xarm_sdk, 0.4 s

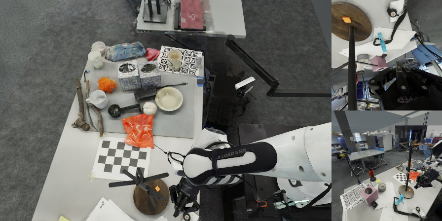R 526 139 229, 31 69 -65, -76 59 26, 0. Camera 571 160 1085, 1 -46 -89, -100 -4 1
arm.set_servo_cartesian([526.1, 139.1, 229.4, 158.6, 45.3, -143.4])
arm.set_gripper_position(0)

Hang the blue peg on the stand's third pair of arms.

arm.set_servo_cartesian([517.5, 141.4, 211.5, 160.4, 47.2, -142.0])
arm.set_gripper_position(390)
